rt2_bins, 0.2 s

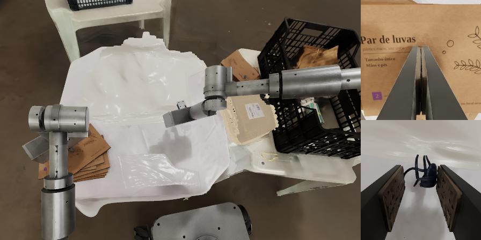R 491 123 71, 36 9 -93, 18 -98 -3, 29. L 437 497 44, 15 9 -98, 51 -86 -1, 0. Camera 176 295 725, 41 -24 -88, -19 -96 18

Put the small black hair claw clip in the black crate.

0 129 95 152 126 132 128 239 128 128 128 128 128 128 255
